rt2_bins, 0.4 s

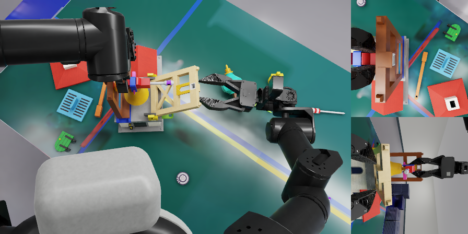R 456 -162 161, 8 100 4, 100 -8 0, 49. L 437 55 227, 1 4 -100, 100 9 1, 22. Camera 78 -111 1114, 29 2 -96, 6 -100 0

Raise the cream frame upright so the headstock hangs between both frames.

0 127 138 144 121 128 134 118 128 128 128 128 128 128 255
